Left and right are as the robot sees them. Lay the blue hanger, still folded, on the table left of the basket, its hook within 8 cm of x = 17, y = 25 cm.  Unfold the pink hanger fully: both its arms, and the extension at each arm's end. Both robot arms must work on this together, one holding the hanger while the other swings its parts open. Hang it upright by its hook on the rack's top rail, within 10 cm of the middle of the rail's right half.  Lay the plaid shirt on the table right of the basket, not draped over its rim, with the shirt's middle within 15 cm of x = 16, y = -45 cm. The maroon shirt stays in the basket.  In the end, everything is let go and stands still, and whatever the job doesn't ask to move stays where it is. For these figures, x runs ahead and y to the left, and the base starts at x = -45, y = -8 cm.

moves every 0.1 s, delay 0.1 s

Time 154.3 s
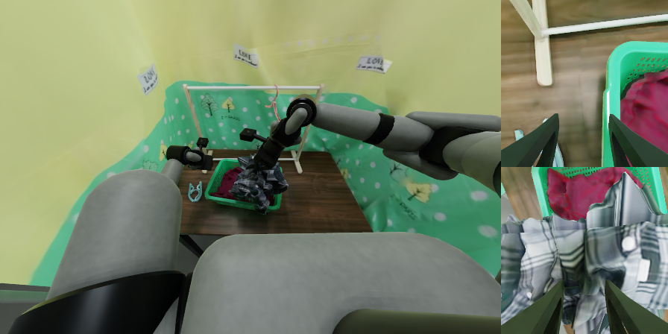C546 R507591338464592517543501590037e593536296 L445625376509579561599500485044e432588268

R522501486500506499490e516470481
R527501483499509500490e517450472
R535497480500510499490
R524494493502507499490
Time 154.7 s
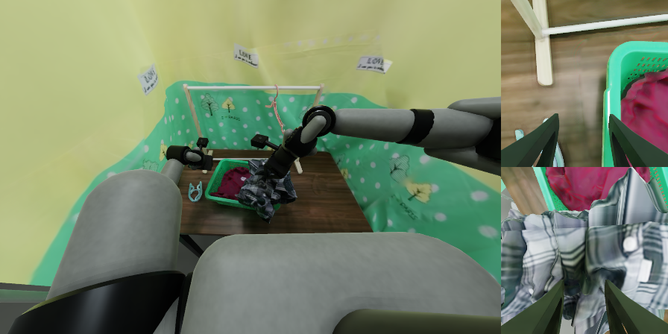C546 R516592330466592519553502585036e599525288 L445625377509579561599500485044e432588268

R526499496500507499490e508475477
R533503496499509500480e510477472
R543503495499510499500
R500500500500500500500
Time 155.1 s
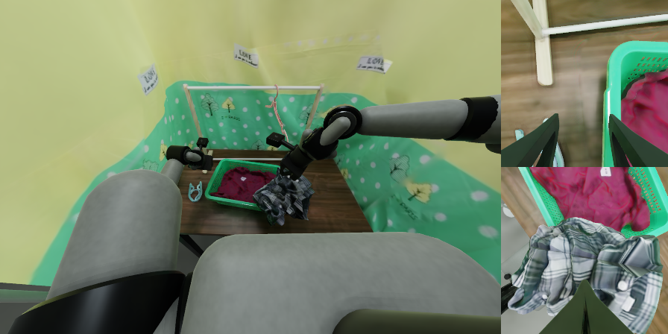C546 R527589329469592525562500578000e603514278 L445625377509579561599500485044e432588268

R500500500500500500500
R501502497
R511504498
R504505498
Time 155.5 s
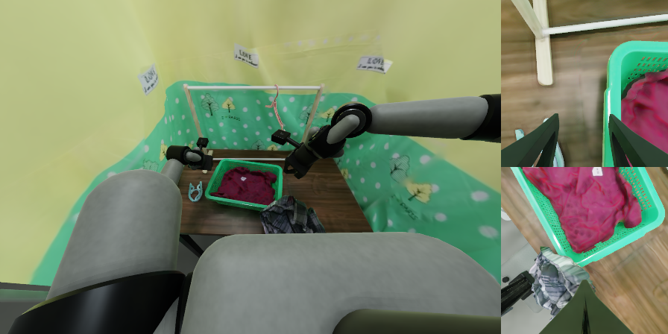C546 R529588330469591526563499577000e605513275 L445625377509579561599500485044e432588269

R502505497
R501505497
R501505497
R501504498 B495500500
R501504498 B490500501
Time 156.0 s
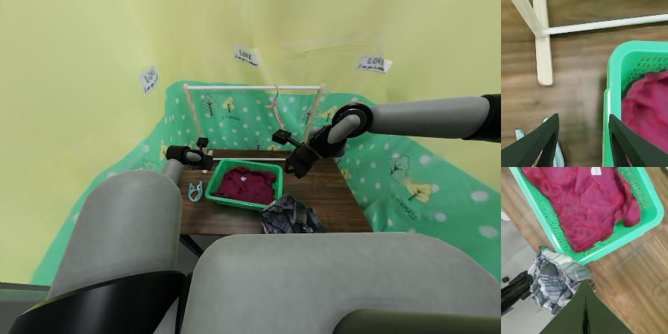C546 R529588330469591526564499577000e605512275 L445625377509579561599500485044e432588268

R501503499 B485500500
R500503499 B482500500
R500503499 B481500500
R501502499 B481500500
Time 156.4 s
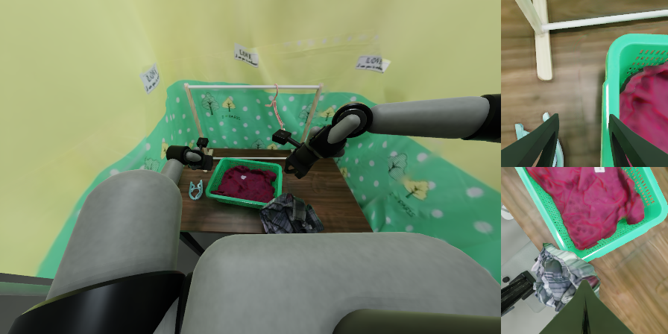C546 R528591330469591527565500576000e603516275 L445628378510579561599500484044e431591270

R501502499 B481500500
R500502499 B481500500
R500502499 B481500500
B481500500
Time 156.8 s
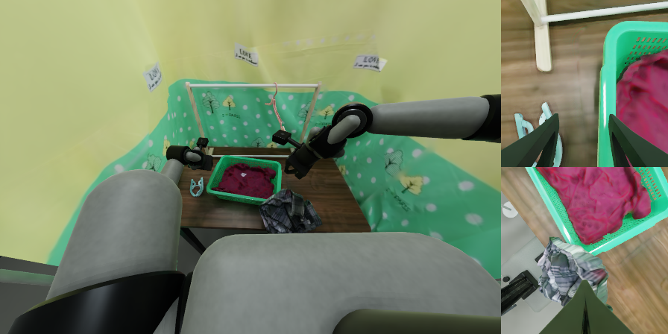C546 R530591330469591526564500577000e605515275 L445627377509579561599500485044e433590269

B481500500
B481500500
B481500500
B481500500
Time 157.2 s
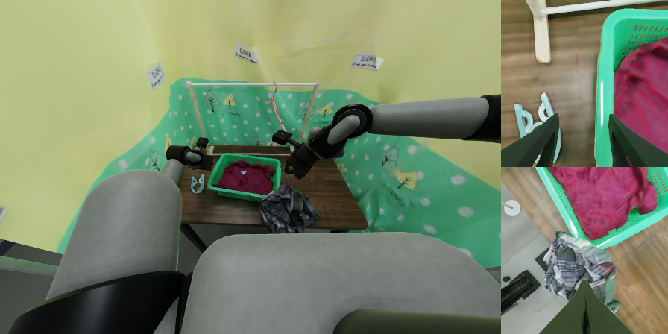C545 R532590332469592526564500577000e607514278 L448626379509579561599500485044e435589271

B481500500
B481500500
B481500500
B481500500
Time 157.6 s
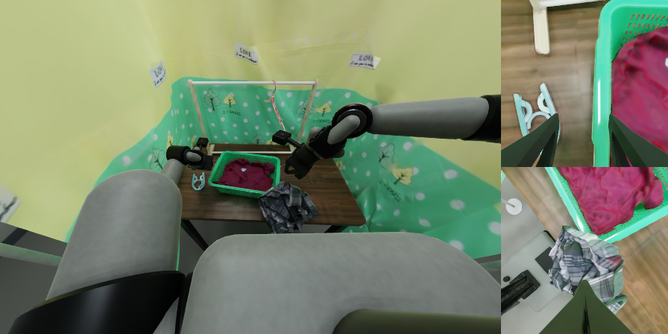C546 R530592330469592526563500577000e606516276 L446628377509579561599500485044e433591269

B481500500
B481500500
B486500500
B491500500
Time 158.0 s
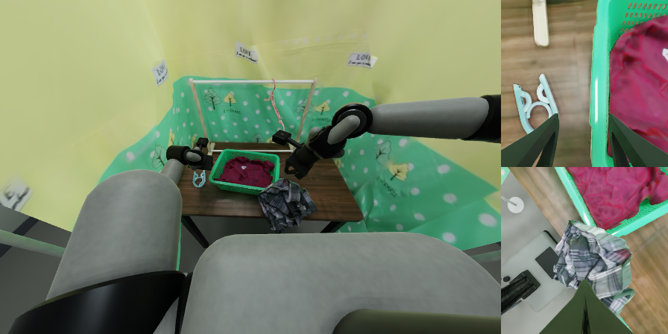C546 R531591329469592526564500577000e607515275 L447627376509579561599500485044e434590268

hold
hold
hold
hold
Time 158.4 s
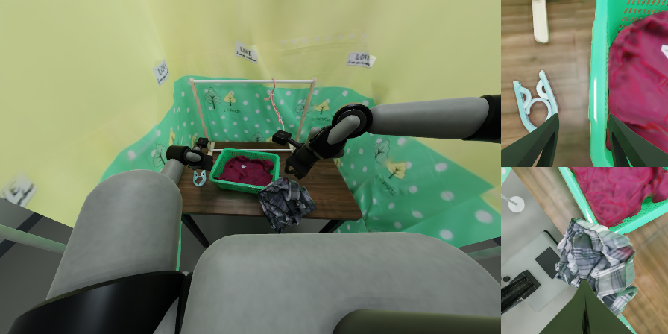C546 R531590330469592526564500577000e606514275 L446627378509579561599500485044e433590270

R513503498500505500522
R526505495501511501522
R534507493501514501540
R534506493501514501526e505486469
R520503496501508501514e499485480
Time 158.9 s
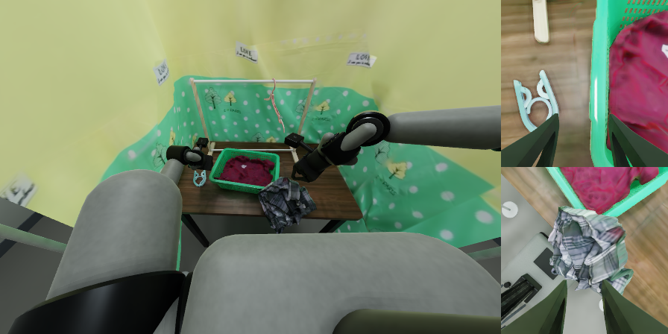C546 R540593327472591530574500568037e609512268 L446627378509579561599500485044e433590270

R518498501502507501525
R518496504504508501524
R521502497501509501513
R511501499501505500500
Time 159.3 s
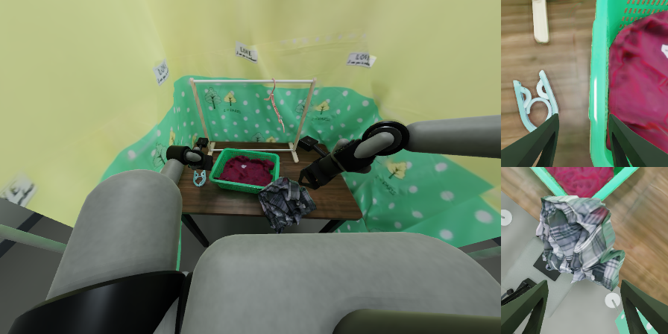C546 R549594326475591534581501559066e610509260 L446627378509579561599500485044e433590270

R508500501501504500524e495491492
R508501499501504501524e494489491
R509496503502503500514
R506494506503503501500
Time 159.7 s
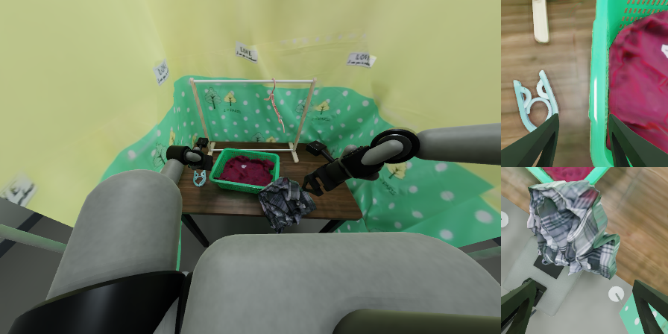C546 R554596324477591535585501553088e609506256 L446627378509579561599500485044e433590270

R507499502501503501500
R507500501501503501500
R507501500501503501500
R506500500501503500500e495493494
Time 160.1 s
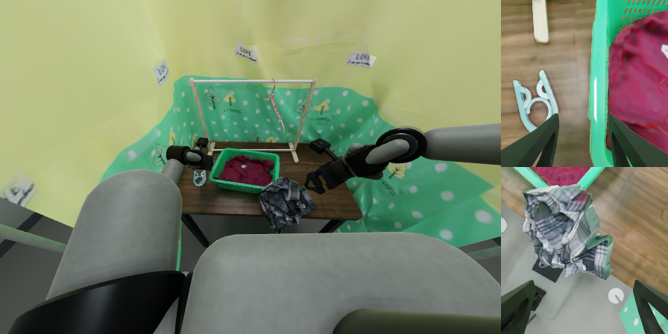C546 R556595324478590537587501550089e609505254 L446627378509579561599500485044e433590270

R503500501e495493497
R499495506
R496494507
R497497503
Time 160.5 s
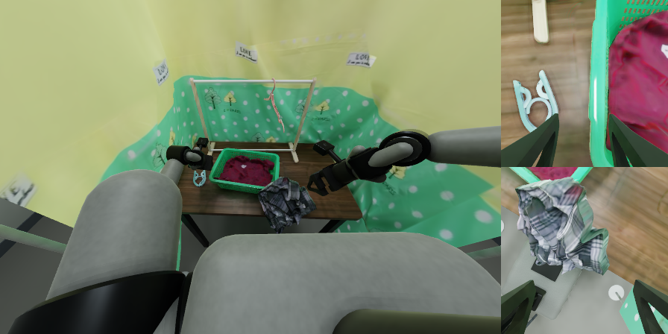C546 R558596323480591537588500547089e609504253 L446627378509579561599500485044e433590270

R498498503
R498498503
R498498503
R499499502
hold
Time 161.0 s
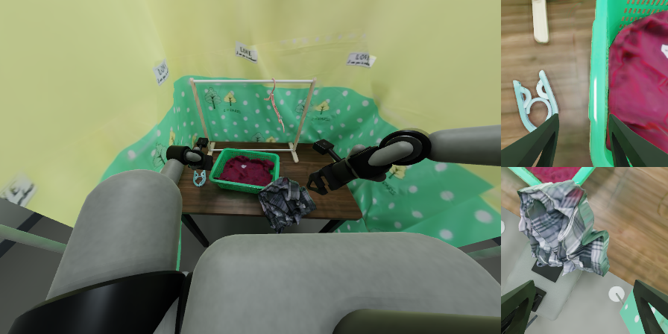C546 R558596324479590537588501548089e608504253 L446627378509579561599500485044e433590270

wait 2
B495498500
B490496500
B486495500
B483493500
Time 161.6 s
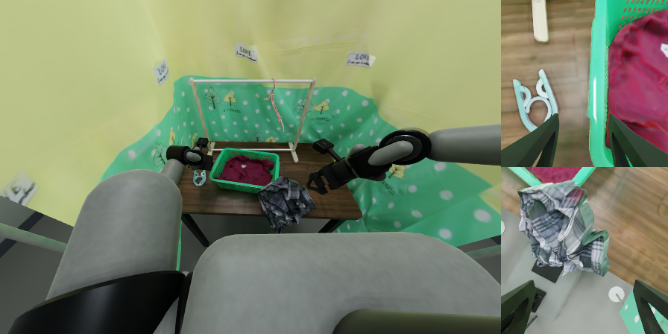C546 R558595324479590538588501548089e609504252 L447627377509579561599500485044e434590269

B482493500
B482492500
B482492500
B483492500
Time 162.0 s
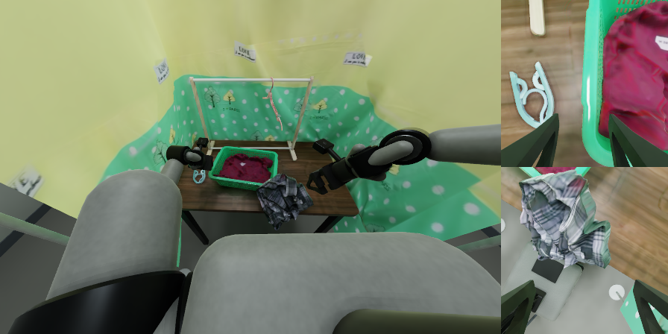C545 R560592327479590537587501549089e612500256 L448623379508579561599500486044e437586271

B483492500
B483492500
B482492500
B482492500
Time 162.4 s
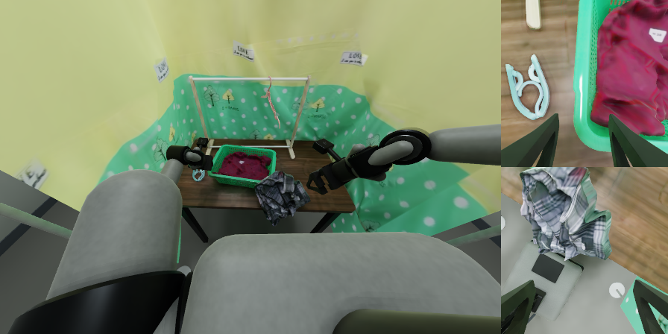C546 R555596323479590537587500549089e607504252 L444627376508579561599500486044e432590267

B482492500
B482492500
B482492500
B482492500
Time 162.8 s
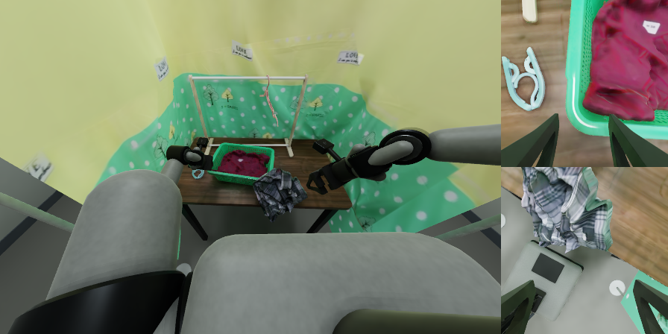C547 R556598324479590537587500549089e608506253 L445629376508579561599500486044e433592268

B482493500
B483493500
B483493500
B483492500
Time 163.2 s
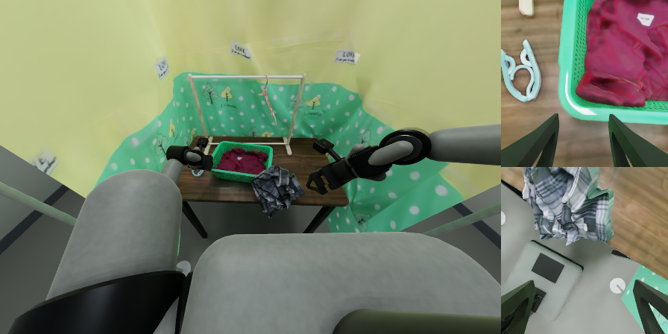C545 R564597326478590537587500549089e615505255 L452628377508579561599500487044e440591269

B487494500
B491495500
B496497500
hold
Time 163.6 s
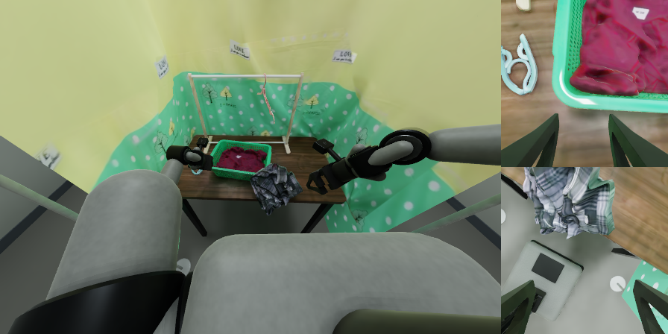C546 R557595323479590537587500548089e609503252 L446626376509579561599500486044e433589268

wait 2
R501510502507499504500
R503520505513498508500
R507529499512498510500
R506529499513498510500
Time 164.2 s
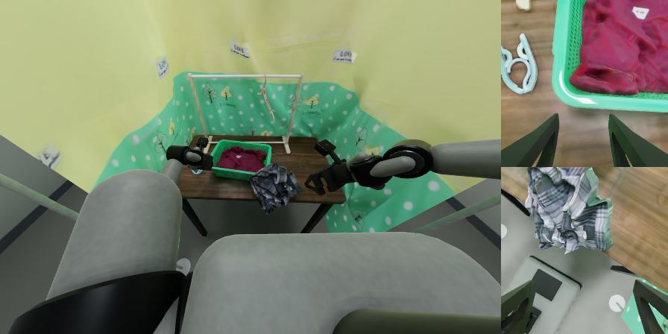C546 R557598327470582549586501551089e610505251 L446626376509579561599500486044e433589268

R507527503514498509500
R506530500513498509500
R505529500513497509500
R503530498512497510500
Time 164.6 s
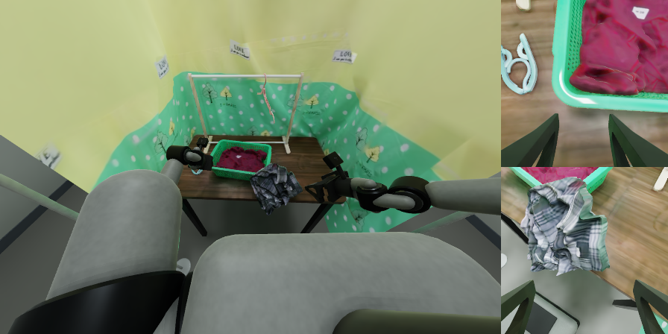C546 R560606330459564565585501553089e612512253 L446626376509579561599500486044e433589268

R501531498512496510500
R501531498513496509500
R499532498513497509500
R496531500514498509500e501554521
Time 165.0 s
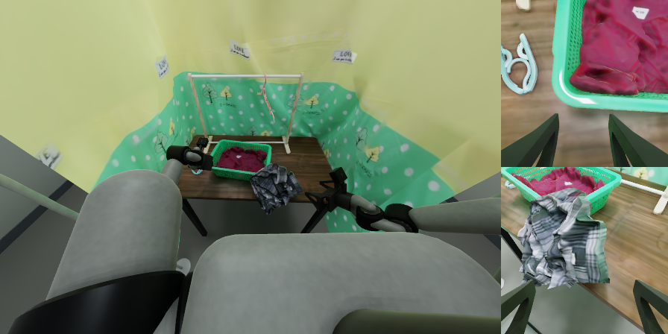C546 R562615332448542574582500557089e613524262 L446626376509579561599500486044e433589268

R485531497511500503500e499551517
R476531493508502497500
R467522492504503493500
R469520485502504487500e523592401
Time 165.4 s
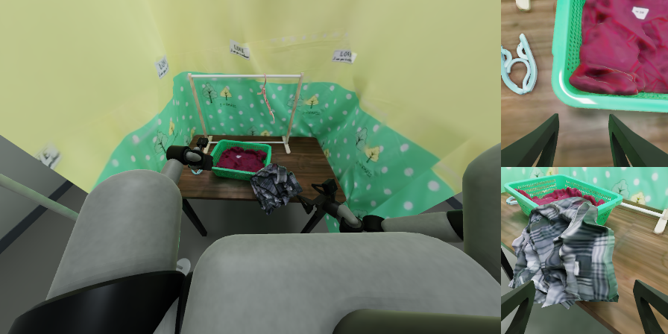C546 R555621336447525581583496556089e614543266 L446626376509579561599500486044e433589268

R485528477499504484500e515579409
R484527468498500483500e510563422
R472524461498499480500e497566418
R463525456497498479500e486566422
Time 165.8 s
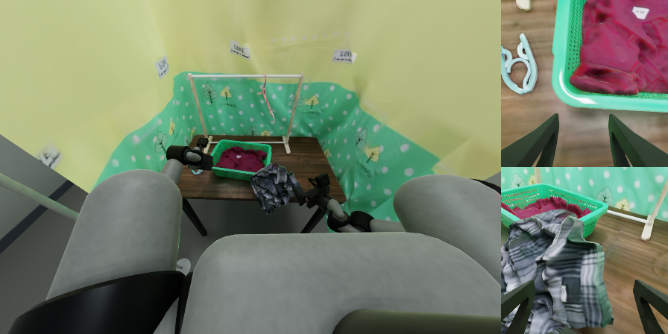C546 R554622342455524586588492548089e618560252 L446626376509579561599500486044e433589268

R462523457497500481500e477562429
R475518467497502488500e478544446
R485514481496504497500
R491508496499503496500
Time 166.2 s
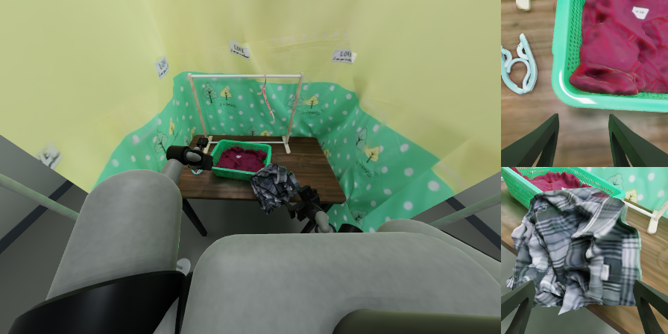C546 R544628331461534585584476548089e613578232 L446626376509579561599500486044e433589268

R490500501501502497500
R492499501501502498500e482520484
R494500502502502497500e483519485
R491503498501502498500
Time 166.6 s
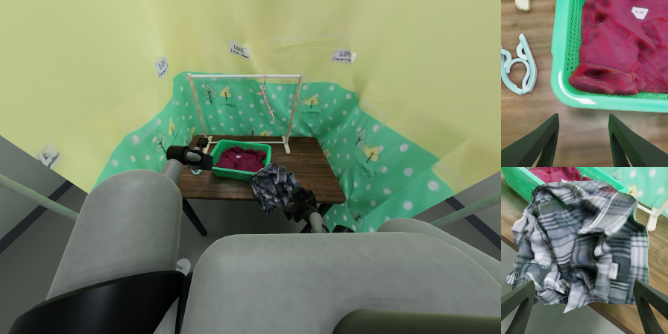C546 R541629332465535587584471546089e608583229 L446626376509579561599500486044e433589268

R491505496499502498500
R494503498
R498500501
hold
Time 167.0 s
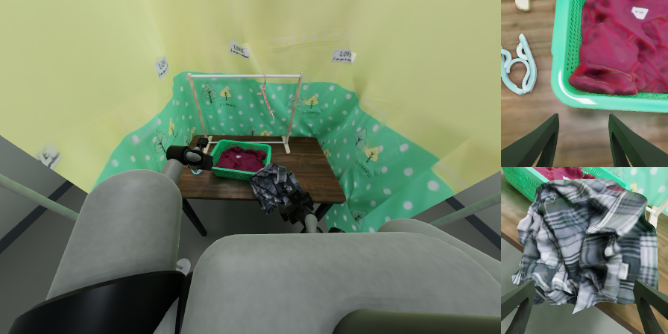C546 R538630331467537587584470545089e604587227 L446626376509579561599500486044e433589268

hold
hold
hold
hold
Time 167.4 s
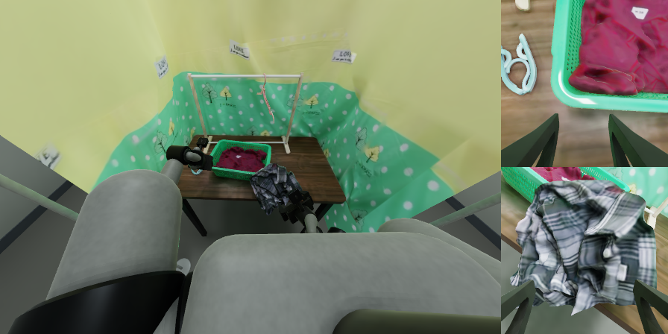C546 R538630331467537587584469545089e604587227 L446626376509579561599500486044e433589268

hold
R499503501501501499500
R498506501502502498500
R499508501e481515485
R500509502501502499500e478516482
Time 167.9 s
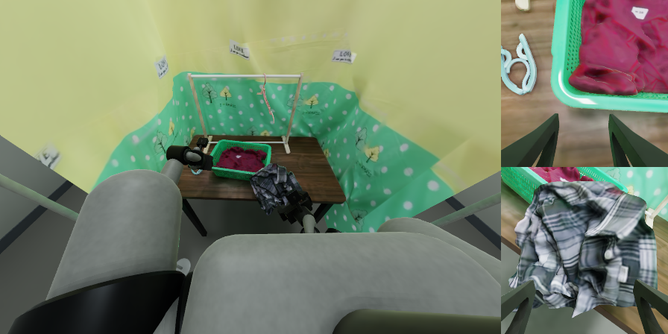C546 R537631331469535588584467543089e602589226 L446626376509579561599500486044e433589268

R498510499500503500500
R496511498
R498510499500502499500e483511489
R499510500e479512487
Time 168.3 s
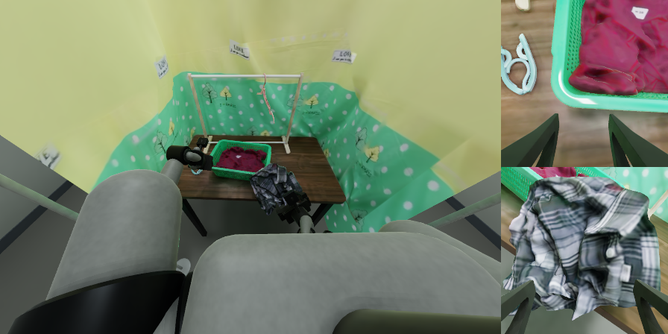C546 R537632332472534590585465540089e596593222 L446626376509579561599500486044e433589268

R498511498499502500500
R499511500500502499500
R498509502
R498508501e483509492
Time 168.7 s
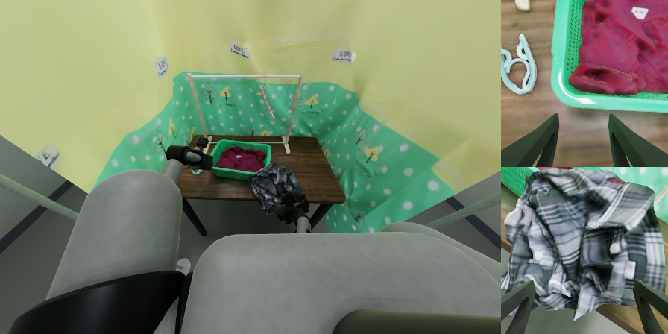C546 R536636333475534591585463537089e590596219 L446626376509579561599500486044e433589268

R500504504501501500500e482509491
R499507503
R499509502
R499508502
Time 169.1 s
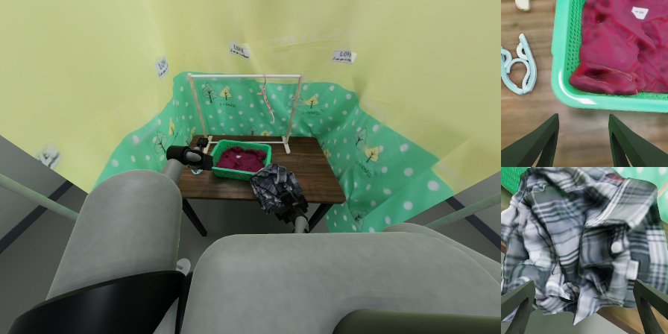C546 R537638334477533591586463535089e585599217 L446626376509579561599500486044e433589268

R498505505e489506498
R498505505e487507497
R500506504
R501509503
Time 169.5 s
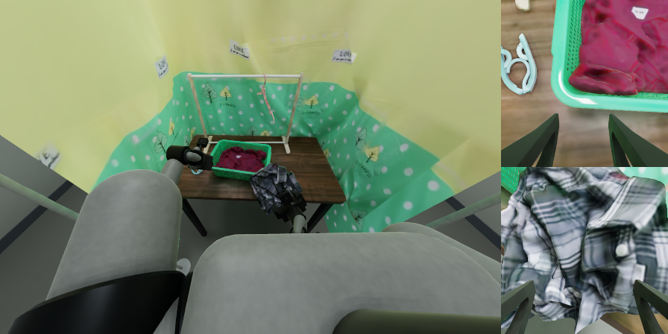C546 R536639336476533591586463536089e582601218 L446626376509579561599500486044e433589268

R500508503
R500505505
R499505506e491505501
R499506505e490506500
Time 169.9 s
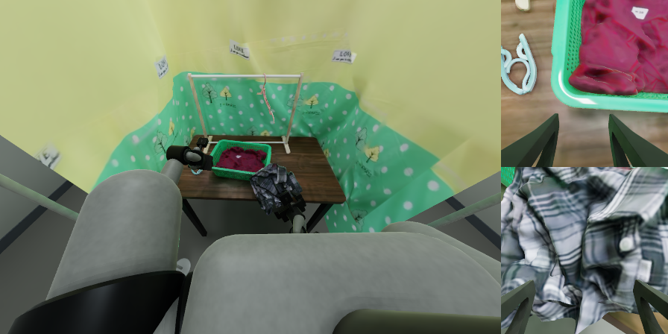C546 R536641338477534591586463536089e581601218 L446626376509579561599500486044e433589268

R500506504
R501507504
R501507504
R501508504
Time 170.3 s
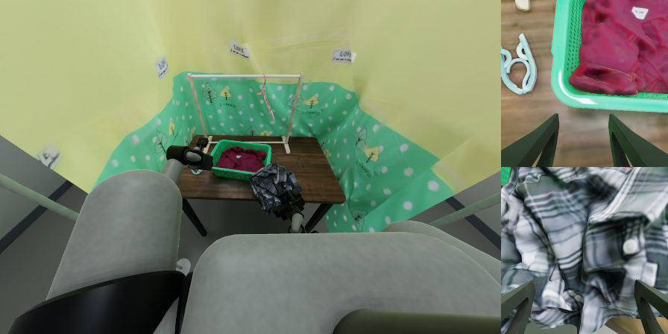C546 R536642340476533592586463535089e578603219 L446626376509579561599500486044e433589268

R500500500500500500500
R500500500
hold
R500503499
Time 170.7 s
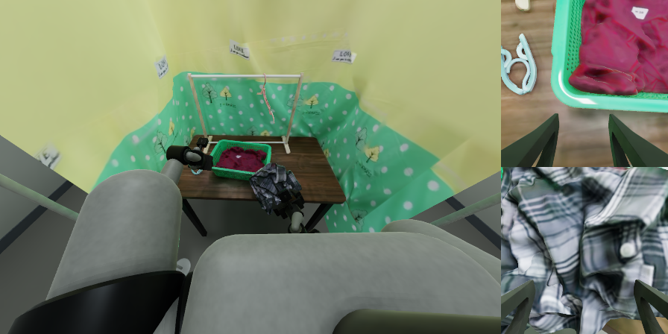C546 R536641341477532592586463535089e578603220 L446626376509579561599500486044e433589268

R500503498
R499504498500500500479
R499505498500500500479
R499505499499500500475
